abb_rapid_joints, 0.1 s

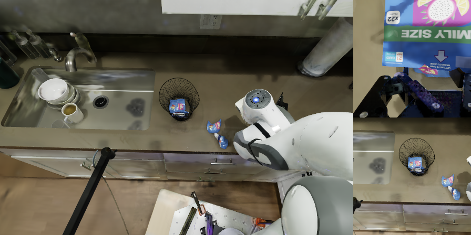R joints 57 0 -54 -149 -44 156 -46, 475 0 39, 22 -30 -93, -97 -3 -22, 69. Camera 41 236 813, 45 14 -88, 29 -96 0
MoveAbsJ [57.4,0.4,-54.4,-149.1,-43.7,155.6,-46.2], vmax, fine, tool0;
g_MoveTo 69.0;

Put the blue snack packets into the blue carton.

MoveAbsJ [58.1,-1.2,-53.8,-148.8,-44.5,153.4,-44.8], vmax, fine, tool0;
g_MoveTo 69.1;
